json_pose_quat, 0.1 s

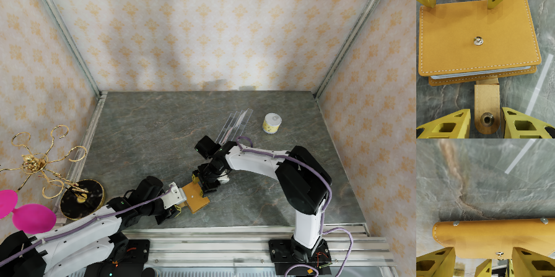R 211 43 31, -19 45 -87, -89 -45 -3, 43. L 148 119 17, 26 -57 -78, -89 -45 3, 20. Camera -100 21 829, 56 -2 -83, 0 -100 2
{"right": {"position": [0.211, 0.043, 0.031], "rotation": [0.147, -0.825, 0.505, 0.207], "gripper": 0.043}, "left": {"position": [0.148, 0.119, 0.017], "rotation": [0.186, 0.806, -0.490, 0.276], "gripper": 0.020}}

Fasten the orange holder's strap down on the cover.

{"right": {"position": [0.203, 0.039, 0.017], "rotation": [0.128, -0.829, 0.499, 0.218], "gripper": 0.044}, "left": {"position": [0.150, 0.116, 0.029], "rotation": [0.188, 0.802, -0.481, 0.300], "gripper": 0.019}}
